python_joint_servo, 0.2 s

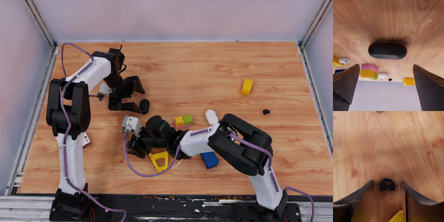R joints 59 119 59 31 -18 -9, 228 158 24, 17 87 -46, 98 -20 -1, 43. L joints -11 126 99 -62 18 -98, 402 138 50, -6 -30 -95, 100 -6 -4, 86. Camera -160 -5 943, 50 3 -86, 2 -100 -3
right.servo_j([1.024, 2.072, 1.035, 0.540, -0.312, -0.149])
right.gripper.move(0.043)
left.servo_j([-0.196, 2.207, 1.728, -1.083, 0.309, -1.714])
left.gripper.move(0.086)

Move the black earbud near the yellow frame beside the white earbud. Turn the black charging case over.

right.servo_j([1.023, 2.092, 1.016, 0.589, -0.311, -0.145])
left.servo_j([-0.202, 2.218, 1.689, -1.018, 0.337, -1.684])
left.gripper.move(0.085)
